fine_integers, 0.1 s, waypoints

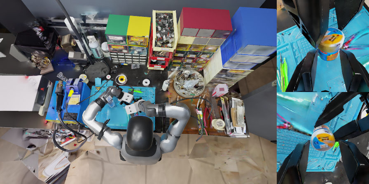R 230 38 120, 31 35 -89, 84 35 42, 40. L 242 57 92, -22 -71 -67, -91 40 -12, 30. Camera -30 11 1007, 36 2 -93, 5 -100 0
23028,3766,11958,15989,25165,7207,3981,24230,5737,9216,12663,-20539,7075,2952

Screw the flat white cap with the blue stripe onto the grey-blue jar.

23006,3678,11936,16137,25048,7141,4016,23914,5950,9154,12560,-20585,6834,1462
